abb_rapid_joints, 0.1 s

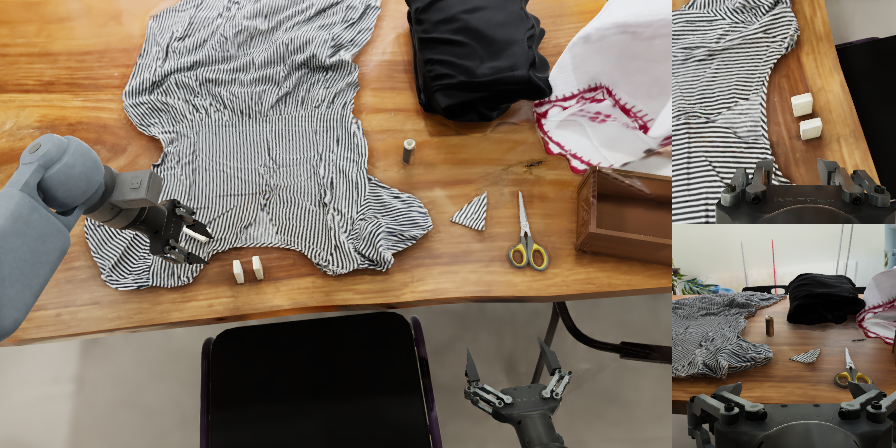R joints -97 79 33 128 9 -15 -5, 420 -211 107, 95 15 -29, 15 -99 0, 103. L joints -11 -42 46 -62 -13 4 74, 592 258 69, 8 -41 -91, -99 7 -12, 45. Camera 143 -7 966, 48 4 -87, 2 -100 -4
T_ROB_R: MoveAbsJ [-97.4,79.3,33.4,127.7,9.3,-14.7,-4.9], vmax, fine, tool0;
T_ROB_R: g_MoveTo 103.2;
T_ROB_L: MoveAbsJ [-11.5,-42.4,45.9,-62.4,-12.9,4.3,73.7], vmax, fine, tool0;
T_ROB_L: g_MoveTo 44.7;

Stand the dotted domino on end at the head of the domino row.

T_ROB_L: MoveAbsJ [-16.4,-45.0,51.6,-62.9,-7.7,5.9,74.1], vmax, fine, tool0;
T_ROB_L: g_MoveTo 44.8;
